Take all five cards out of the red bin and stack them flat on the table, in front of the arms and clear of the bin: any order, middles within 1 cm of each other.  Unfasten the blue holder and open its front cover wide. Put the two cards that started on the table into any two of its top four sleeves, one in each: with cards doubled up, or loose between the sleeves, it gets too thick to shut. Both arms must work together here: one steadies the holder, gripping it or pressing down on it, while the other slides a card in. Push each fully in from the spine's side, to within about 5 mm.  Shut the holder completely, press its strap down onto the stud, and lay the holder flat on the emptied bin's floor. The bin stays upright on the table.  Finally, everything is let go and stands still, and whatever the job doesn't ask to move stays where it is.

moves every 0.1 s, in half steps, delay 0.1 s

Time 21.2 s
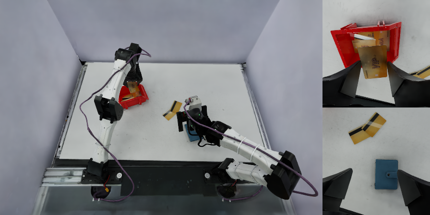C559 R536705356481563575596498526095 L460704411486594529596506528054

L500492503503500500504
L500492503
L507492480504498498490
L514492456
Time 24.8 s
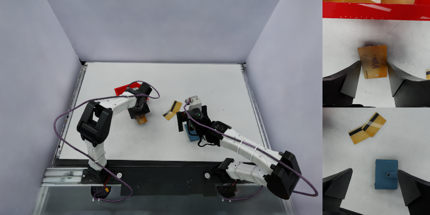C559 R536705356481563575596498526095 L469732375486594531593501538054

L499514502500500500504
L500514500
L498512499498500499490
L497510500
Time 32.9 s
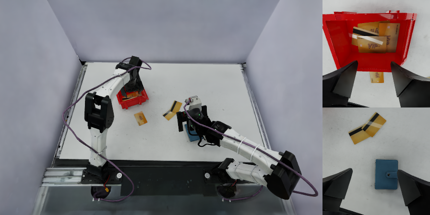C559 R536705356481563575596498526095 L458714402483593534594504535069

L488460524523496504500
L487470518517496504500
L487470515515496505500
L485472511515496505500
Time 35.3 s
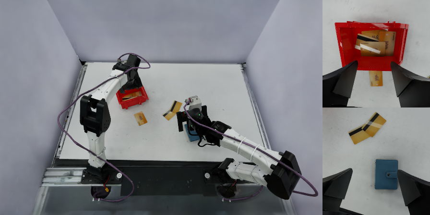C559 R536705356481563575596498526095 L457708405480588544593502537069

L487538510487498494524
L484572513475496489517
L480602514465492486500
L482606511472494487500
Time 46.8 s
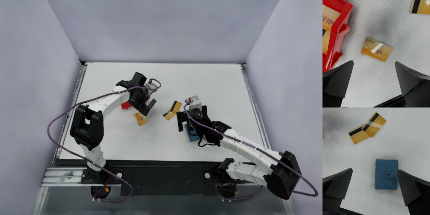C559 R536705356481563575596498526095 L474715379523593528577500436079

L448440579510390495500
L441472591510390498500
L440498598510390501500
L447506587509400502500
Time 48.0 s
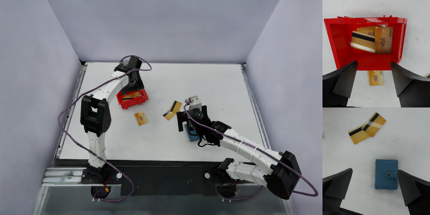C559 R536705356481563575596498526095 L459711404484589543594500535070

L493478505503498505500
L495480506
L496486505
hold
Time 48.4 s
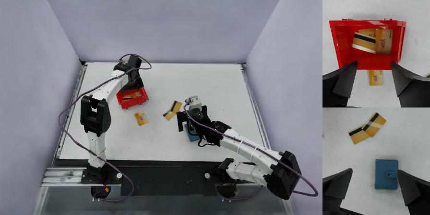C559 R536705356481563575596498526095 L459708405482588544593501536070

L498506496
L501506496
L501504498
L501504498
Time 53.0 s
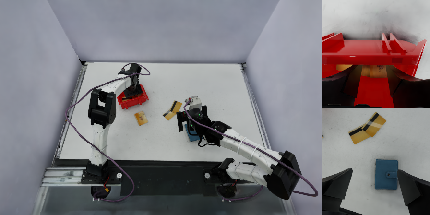C559 R536705356481563575596498526095 L458734411486592535593501536046

L493512484492500503500
L491512482492500503500
L491512482492500503500
L491494482492500503500
L491476482492500503500
L492458488492500503500
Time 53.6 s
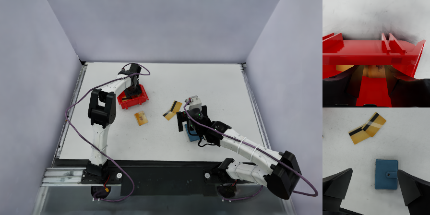C559 R536705356481563575596498526095 L458734411486592536593500536042

L494438495493500502500
L496412502
L503390515
L501382514508500499500
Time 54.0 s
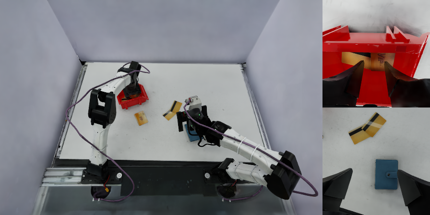C559 R536705356481563575596498526095 L457728408484594530593504536042

L501382508508500499500
L501400490516500503528
L501410477525500505528
L503426469528500508520
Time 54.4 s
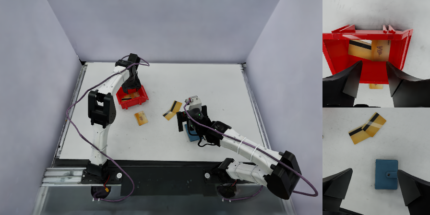C559 R536705356481563575596498526095 L456718408484594530593504536059

L508422478536500504500
L518422510537500500500
L516434524534498497500
L513444534527496496500
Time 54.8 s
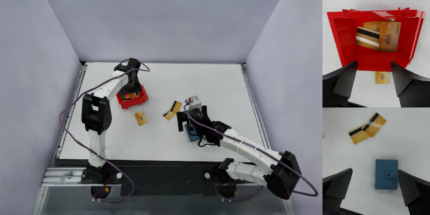C559 R536705356481563575596498526095 L456715401480592534594507534070

L511452528524496497500
L509452523521496497500
L509452523521496497500
L507454519518496497500
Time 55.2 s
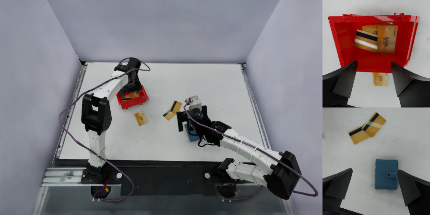C559 R536705356481563575596498526095 L456714402480591537593506535070

L508458515517498496500
L507470511511500496500
L506484508505500497500
L505498504
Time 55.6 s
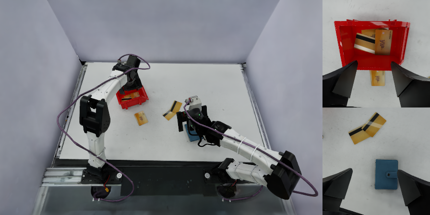C559 R536705356481563575596498526095 L457708404481588544593502537070

L503506503
L502506501
L502506501
L500508500
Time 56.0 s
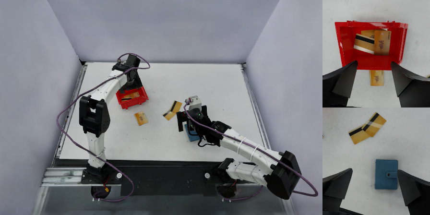C559 R536705356481563575596498526095 L457707404481587545593501537070

L501508498
L500510497
L500512497
L500512497
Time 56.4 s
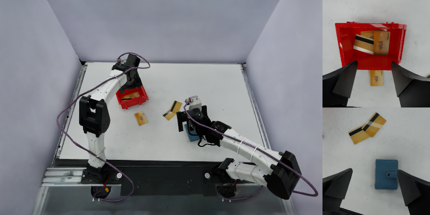C559 R536705356481563575596498526095 L457707405481587545593500537070

L501512496
L500508494
L498504496
hold
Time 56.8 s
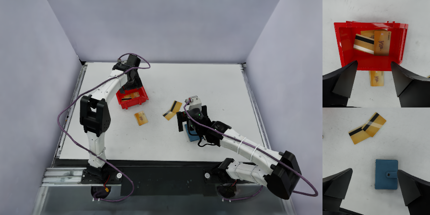C559 R536705356481563575596498526095 L457708405481588544593502537070

hold
L505512510494502500493
L512520520490506499493
L520542535481508497495
L523562541473512495500
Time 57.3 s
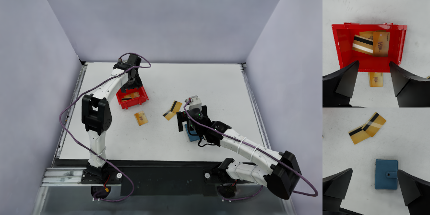C559 R536705356481563575596498526095 L458709407481589543593502537063

L518580526471512497500
L506590508470512498500
L493582489477508499500
L491562495488506498500
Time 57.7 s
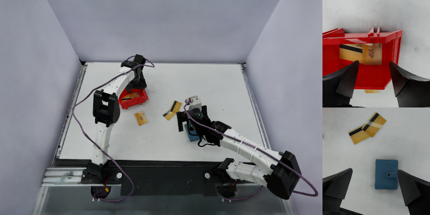C559 R536705356481563575596498526095 L463723412484594531595505532063

L492542501
L492540503
L492528503
L492514506
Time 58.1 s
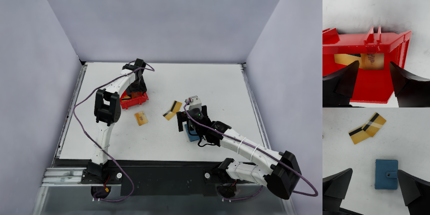C559 R536705356481563575596498526095 L462730411485595528595506530063

L492508506
L492506503
L490506502
L490506499
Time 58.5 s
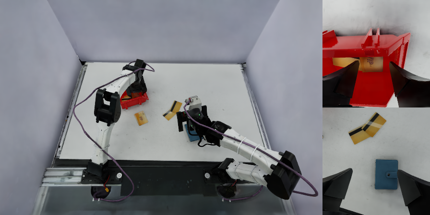C559 R536705356481563575596498526095 L463730412485595529595506530063

L490504499
L493500499
L499494502
L502492501
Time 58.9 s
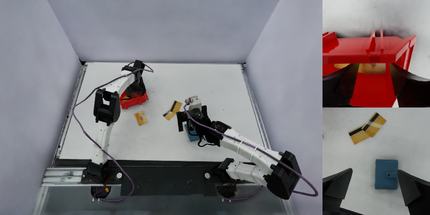C559 R536705356481563575596498526095 L461732411485595528595506530063

L503492500
L503492500
L503492500
L503492500
L503492500
L503492500
L503492500
L503492500
L502492501
L500494500
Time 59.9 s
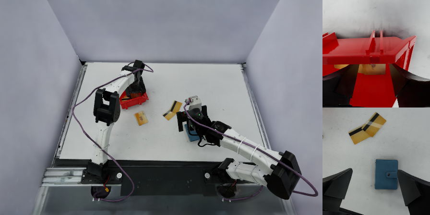C559 R536705356481563575596498526095 L461732412486595528595506529063

L501496498
hold
hold
hold
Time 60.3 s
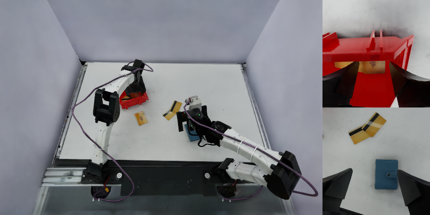C559 R536705356481563575596498526095 L461731412486595529595505529063

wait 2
L498514499
L498526499
L498530496
L498530496
L502518501
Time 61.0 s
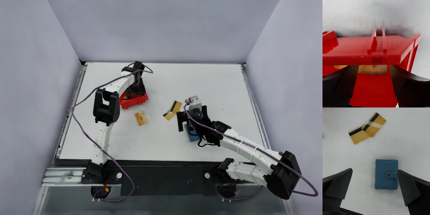C559 R536705356481563575596498526095 L461734410485595527595506529063

L502514504
L502514504
L500514503
L500514503
L500514503
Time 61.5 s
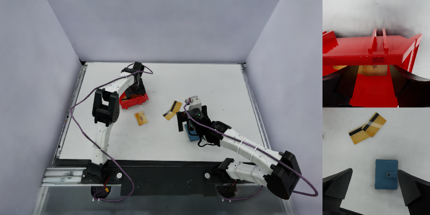C559 R536705356481563575596498526095 L461734410486595529595505529063

L500514503500500500491
L500512500499500502491
L498512499499500502489
L498512496496500502494
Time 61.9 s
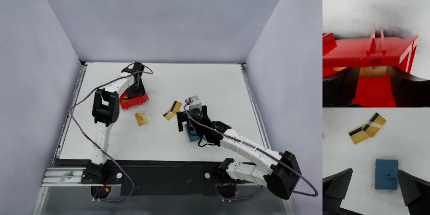C559 R536705356481563575596498526095 L461734411487594530595504529055

L495512496496500502493
L497512495496500502494
L500496500496500502494
L502478504496500502504
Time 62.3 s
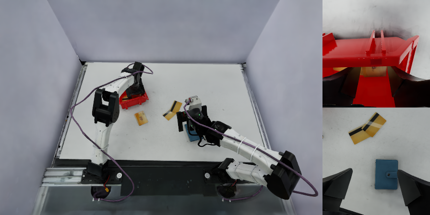C559 R536705356481563575596498526095 L461734411487594530595504529053

L497442503
L493408502
L490376497504500501500
L488364492507500504500
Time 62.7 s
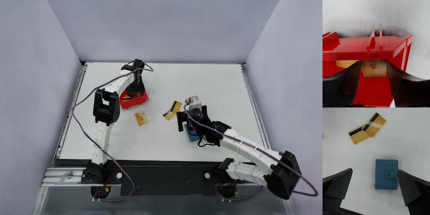C559 R536705356481563575596498526095 L461728412486595529595505529053

L482362484512500508500
L480342486521500510500
L496364446519498506500
L514388407514494502500
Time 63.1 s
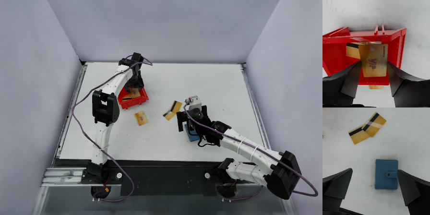C559 R536705356481563575596498526095 L460716411484594531595506530053

L532420370507492498500
L547444364505488494500
L547480377505484491500
L539506386505480491500
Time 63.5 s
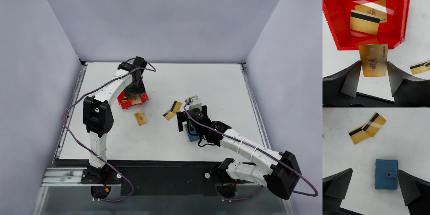C559 R536705356481563575596498526095 L465707390484594530595507529053

L526548420505478491500
L522578453506478490500
L515588492509482489500
L514588512512486489500
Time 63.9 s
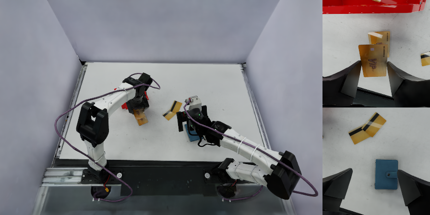C559 R536705356481563575596498526095 L468718373483596524594508534053

L516562527515490489500
L518552528513492490500
L515530526511494493500
L512514520507496495500
